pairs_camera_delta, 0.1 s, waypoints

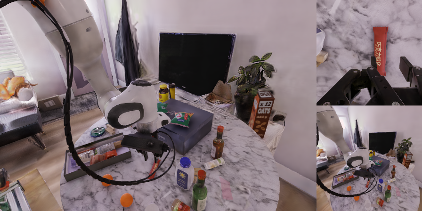R -30 228 660, 7 88 48, -95 -9 30, 42. Camera 588, -6 -88 -47

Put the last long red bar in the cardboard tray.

position x=+11 y=+39 z=+28 rotation rx=-0.3 ry=+0.2 rz=+0.5
